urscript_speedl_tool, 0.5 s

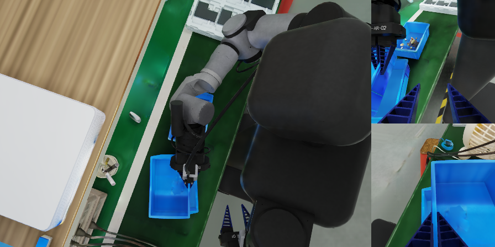R 8 936 -79, 0 53 -85, -100 2 1, 7. L 149 876 -140, -7 49 87, 100 5 5, 44. Camera 1077, 0 99 13, 100 0 0

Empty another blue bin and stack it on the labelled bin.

speedl(in_tool([-0.010, -0.003, 0.009, 0.01, -0.01, -0.11]), a=5) # right
rq_move(255) # right
speedl(in_tool([0.000, 0.000, 0.000, 0.00, 0.00, 0.00]), a=5) # left
rq_move(147) # left
